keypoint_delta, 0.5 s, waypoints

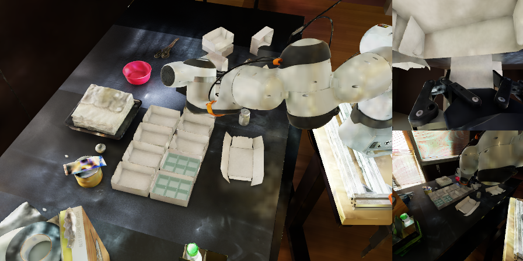R 78 855 1069, 51 50 70, -81 1 58, 88. Camera 916, 0 76 65, 100 0 0

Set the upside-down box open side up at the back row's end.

R473462458500501500499501500
